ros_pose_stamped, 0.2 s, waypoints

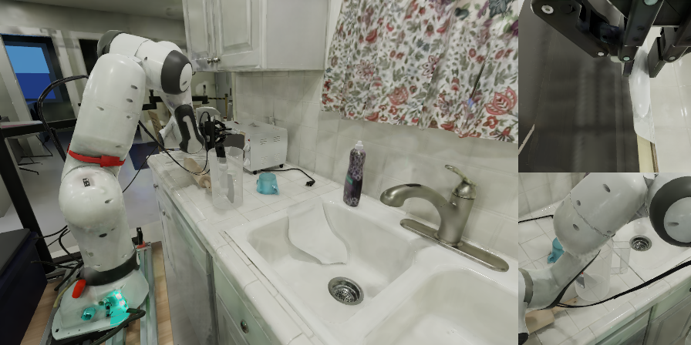R 525 530 393, 96 27 -4, 5 0 100, 21. Camera 123 -612 658, 41 83 -38, 89 -45 0
pose: {position: {x: 0.5248, y: 0.5301, z: 0.3926}, orientation: {x: 0.439, y: 0.574, z: 0.553, w: 0.415}}
gripper: {position: 0.0207}

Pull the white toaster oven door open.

pose: {position: {x: 0.4959, y: 0.5337, z: 0.3830}, orientation: {x: 0.424, y: 0.553, z: 0.571, w: 0.434}}
gripper: {position: 0.0001}
